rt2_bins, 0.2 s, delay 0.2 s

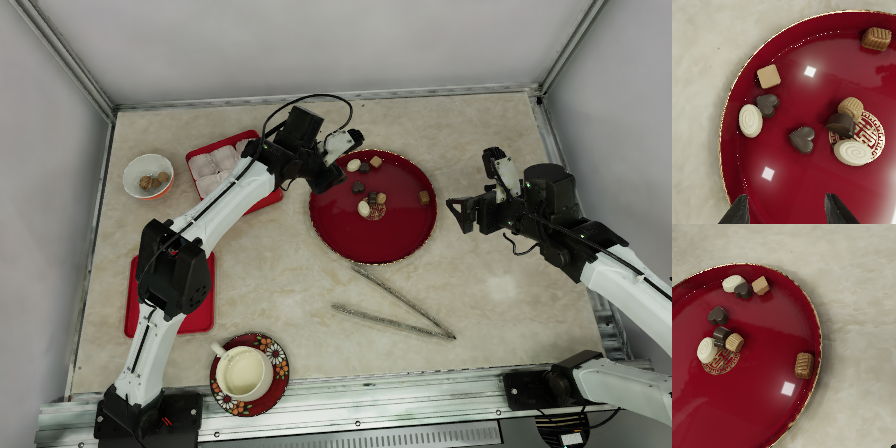R 351 -248 183, 66 40 -63, 36 -91 -20, 90. L 471 6 107, 29 -56 -78, -90 -44 -2, 40. Camera -10 37 927, 40 -2 -92, -6 -100 0

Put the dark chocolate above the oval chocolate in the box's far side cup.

0 128 128 128 128 128 128 0 126 125 124 128 128 127 142
